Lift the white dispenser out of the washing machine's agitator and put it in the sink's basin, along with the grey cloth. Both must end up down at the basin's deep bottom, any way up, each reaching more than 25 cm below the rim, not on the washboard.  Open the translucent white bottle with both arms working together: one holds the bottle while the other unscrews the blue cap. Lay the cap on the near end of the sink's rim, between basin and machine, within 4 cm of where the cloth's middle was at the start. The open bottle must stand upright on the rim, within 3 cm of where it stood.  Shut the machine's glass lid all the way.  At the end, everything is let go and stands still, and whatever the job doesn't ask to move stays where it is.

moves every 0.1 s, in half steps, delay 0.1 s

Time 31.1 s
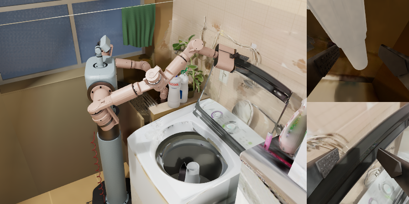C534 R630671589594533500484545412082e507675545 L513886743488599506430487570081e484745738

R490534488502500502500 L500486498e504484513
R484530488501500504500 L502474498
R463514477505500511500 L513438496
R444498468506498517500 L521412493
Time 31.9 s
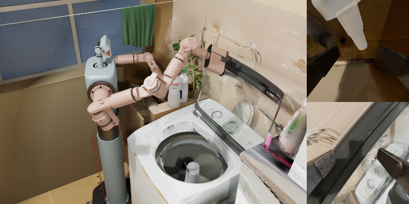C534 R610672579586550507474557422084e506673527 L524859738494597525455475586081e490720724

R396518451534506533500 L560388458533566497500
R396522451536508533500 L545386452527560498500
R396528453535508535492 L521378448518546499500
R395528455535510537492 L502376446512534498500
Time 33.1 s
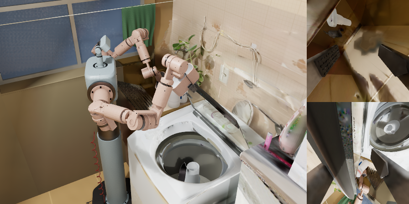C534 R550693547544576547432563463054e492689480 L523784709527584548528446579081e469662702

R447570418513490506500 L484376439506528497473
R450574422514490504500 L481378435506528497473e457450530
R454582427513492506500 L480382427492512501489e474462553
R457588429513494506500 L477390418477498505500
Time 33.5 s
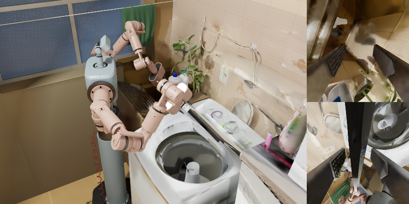C534 R538710531536572560434565462054e471703460 L517757695533584543541447574056e459650708

R458594438512494504500 L476394412471494506500
R460598442512496504500 L478396410471494504500
R463602444510498503500 L478396410471492504500
R465602445508500503500 L476396412473492506500e489492505
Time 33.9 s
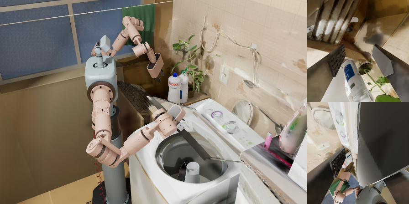C534 R530729521532567567436568463054e447707450 L512736677526593526539465585056e455646712

R467602451508500503500 L476396412473494506500e493496495
R470598457508498503500 L476398412473494506500
R475596464506500503500 L475404416475494507500
R478592473506500503500 L479410422477494505500
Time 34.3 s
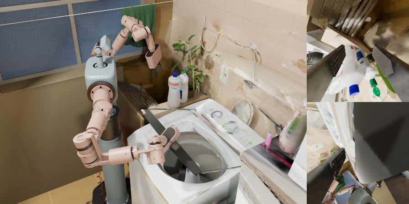C534 R525747514530564571437569465054e432704448 L507718661520597511537482591056e453645709

R483584479 L483426437481494503500
R484580484504500503500 L487442452485494504500
R490570486 L492462469490496503500
R491562491 L497476481494498499500
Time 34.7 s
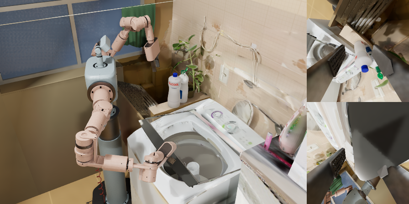C534 R521765509530562572437570466054e428703449 L504705650517599500534494594056e451646702

R495556491502500502500 L499486492
R497552494 L502494498
R497544495 Le511506508
R499534496 Le511506508
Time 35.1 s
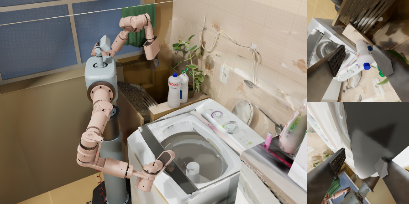C534 R520775508529562573436569466054e429704449 L503704649517599500535495594056e452646701

R499530496e504514499
R499530496e504514499
R503520496
R503518496
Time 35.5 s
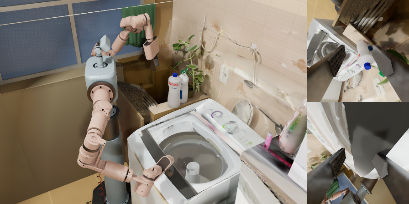C534 R519781507528562573436569466054e430705448 L503704649517599500534494594056e452647702

R502510498
hold
hold
hold
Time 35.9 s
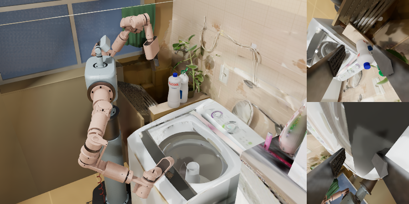C534 R519782507529562573436569466054e430705448 L503704649517599500534494594056e452647702

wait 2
R493494495
R481490489
R469474488501496494500
R461462489501490490500
R474432511501476478500
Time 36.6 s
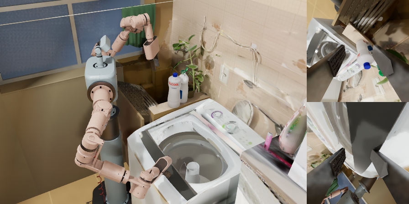C534 R514775505528560575443574463054e426705449 L503704649517599500534494594056e452647702

R489406533501466464500
R506406561500458456529e510528497
R515416581499452451529e537532495
R530432601499450449510
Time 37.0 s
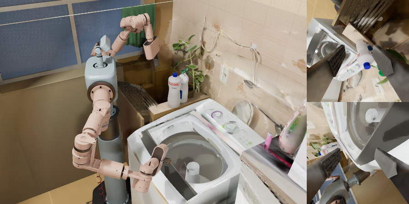C534 R515757519521551583485586451082e430707449 L503704649517599500534494594056e452647702

R535454610500454456500
R536462614502454458500
R538464618500454456500
R536466616500454456500
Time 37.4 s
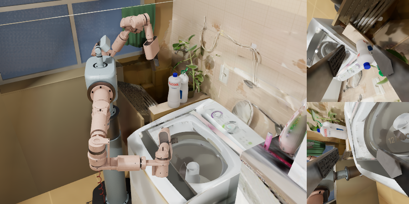C534 R522750539510547588525584453082e446710450 L503704649517599500534494594056e452647702

R534466620500452456500
R527470621500454458500
R521474622500454456500
R515478625507470449500
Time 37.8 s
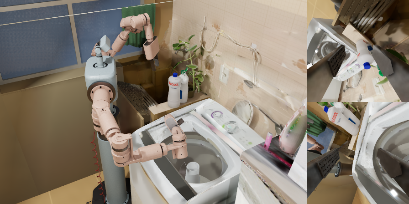C534 R529742567496544590570565471082e469712457 L503704649517599500534494594056e452647702

R508480628516486444500
R503486622518494444500
R499490621518496444500
R490494626518494444500e539556528
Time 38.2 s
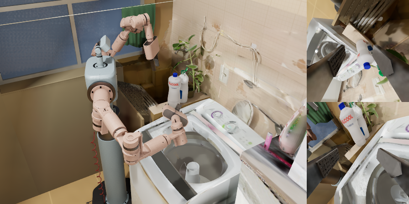C534 R530739590507534594591536481082e478717463 L503704649517599500534494594056e452647702

R493494624520494446500e549568541
R490500618517492454500
R493502606513494465500
R498506585506498483500
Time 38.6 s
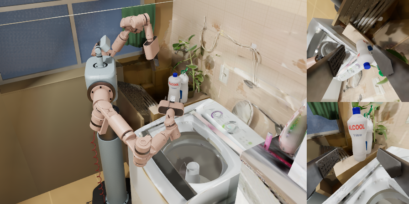C534 R530738614512519597599503487082e487727471 L503704649517599500534494594056e452647702

R498510568
R500506546
R502502529
R500502512
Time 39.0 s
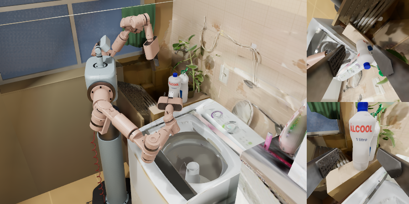C534 R529739625512518598599501488082e494730478 L503704649517599500534494594056e452647702

R499500504
hold
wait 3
R504504513
R509506525
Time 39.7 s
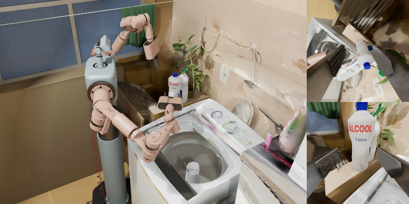C534 R530740626512518598599501488082e496730481 L503704649517599500534494594056e452647702

R516508547
R521512564
R515510563
R511508554
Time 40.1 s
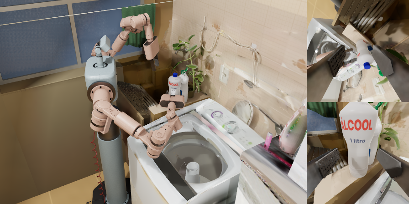C534 R534742637512518598599501488082e501731489 L503704649517599500534494594056e452647702

R507508547
R504506543
R502506543
R502506543
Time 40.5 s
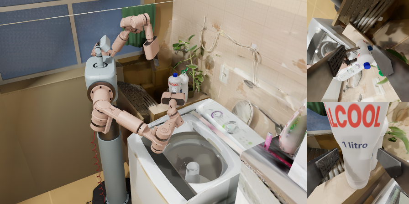C534 R536744646512518598599501488082e506732497 L503704649517599500534494594056e452647702

R501506535
R500504526
R500502514500500500460
R499500506500500500460
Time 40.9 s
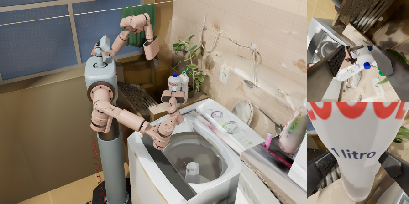C534 R536745651512518598599502488077e508732502 L503704649517599500534494594056e452647702

R500500500500500498460
R500500500500500498460
R500500500500500500460
hold
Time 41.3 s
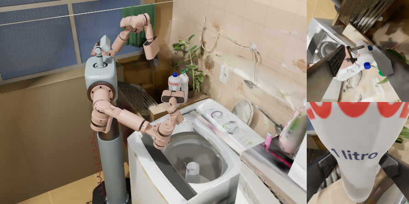C534 R536745651512518598599501488076e508731502 L503704649517599500534494594056e452647702

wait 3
R500490500
R498478498
R482472499501496496490
R466474499499492494490
R447484501499486492490
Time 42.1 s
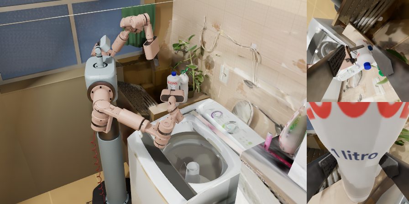C534 R530741651507519598600497493076e509729502 L503704649517599500534494594056e452647702

R437490503499482490490
R431494504497482490490
R431496502498482488490
R437496503500484488490
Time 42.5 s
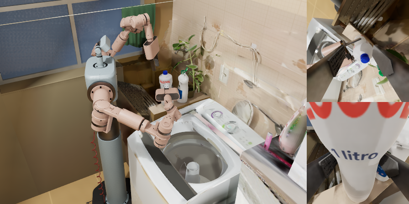C534 R516741652496520598599488506076e509728502 L503704649517599500534494594056e452647702

R441496504499486492490
R459496502499490494490
R476496501501494496490
R490496501
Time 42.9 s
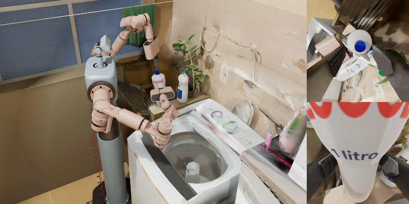C534 R509740652491521597598484512076e509728502 L503704649517599500534494594056e452647702

hold
hold
hold
L500508500500500500490
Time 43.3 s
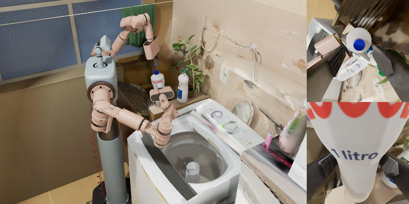C534 R509740652491521597598484513076e509729502 L503704649517599500534494594053e453647703

L502518502500500500490
L502528502
L504532503
L504530503
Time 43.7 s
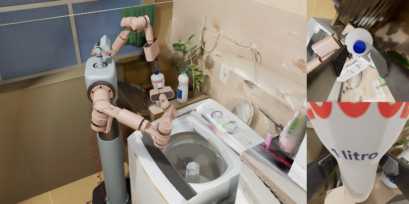C534 R509740652491521597598484513076e509729502 L504709649517599500534495594047e453647704

L504528503
L504520501
L504514501
L502508500500500500460
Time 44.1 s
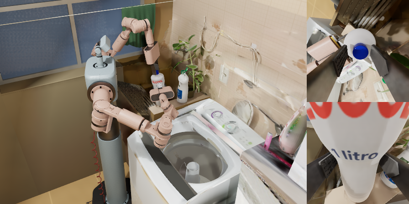C534 R509740652491521597598484513076e509729502 L504713649517599499534495594038e454647706

L500504500500500500460
L500500500500500500471
L500500500500500500471
L500500500500500500471
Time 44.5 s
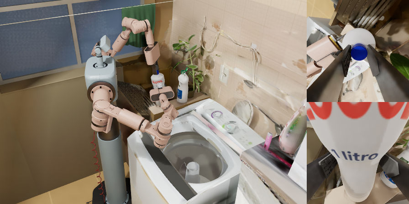C534 R509740652491521597598484513076e509729501 L504714649517599499534494594030e455647707

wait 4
L500500500498490500490
L500500500496480499490
L500500500494462499490
L500500500492450501490
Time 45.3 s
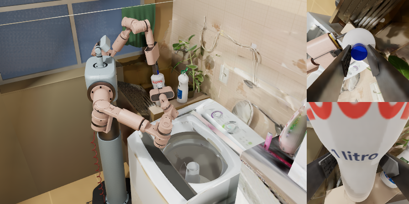C534 R509740652491521597598484513076e509729501 L505714649517599499513499599030e453646706

L500498500490446501490
L500498500490444501490
L500498500490436501490
L500498502488426500490e498500498
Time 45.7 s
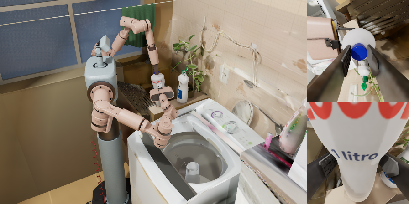C534 R509740652491521597598484512076e509729501 L505714649517599499472506596030e451645705

L500496502486416500490e502500500
L500498500486410500490
L500498500484408500490
L500496500484408500490
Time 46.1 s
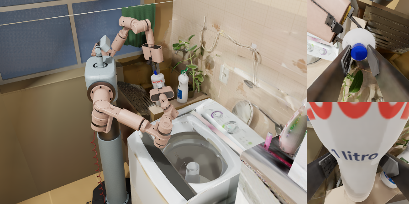C534 R509740652491521597598485513076e509729501 L505713649517598499413516547030e449644704

L500496500484408502490e498500498
L500498502486406502490e504502501
L500498502486408502490
L500498500484408500490
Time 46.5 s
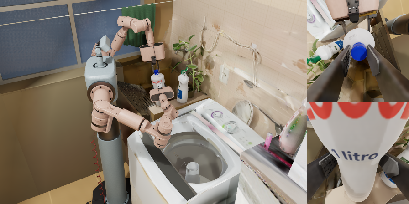C534 R509740652491521597598485513076e509729501 L505712649517599499403516484030e447643702

L500498502484406500490
L500498502486408500490e496498499
L500496500486408500490e502500500
L498498500484410502490
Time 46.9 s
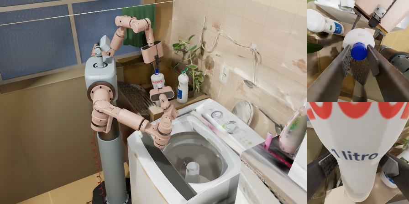C534 R509740652491521597598484513076e509729501 L505712649517599499439510422030e444642700

L498498500484408500490
L500498500484406500490
L500496500484406500490e496500497
L498498502486408502490
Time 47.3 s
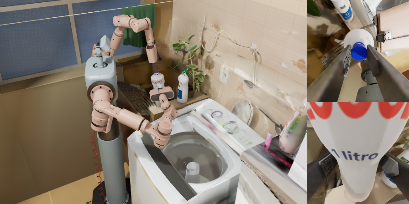C534 R509740652491521597598484513076e509729501 L505711649517598499517496402030e441641698

L498500502486408502490
L498498500484408500490
L500498500484414500490
L500498500486420502490e507502505
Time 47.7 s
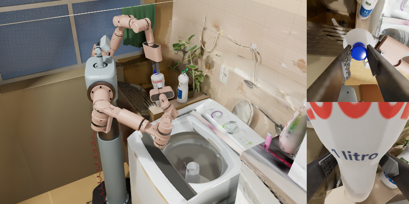C534 R509740652491521597598484513076e509729501 L505711650517598499570487430030e441641698

L500498500490434501490
L498500500492448501490
L496488499494470501490e509502507
L496476499498490500490
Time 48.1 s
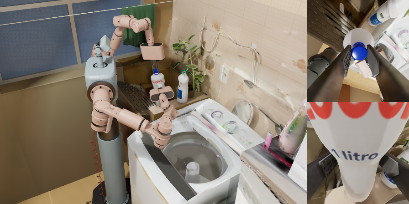C534 R509740652491521597598484513076e509729502 L504710650517599499592484464030e442641698

L496476499
L496480499
L498490500e517506510
Le518506513
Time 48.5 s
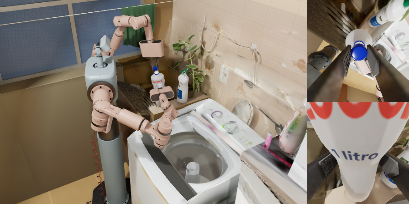C534 R509740652491521597598485512076e509729502 L503706649518598500592483466030e443642698

hold
hold
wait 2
R512502500500502502490
R522502499499506504490
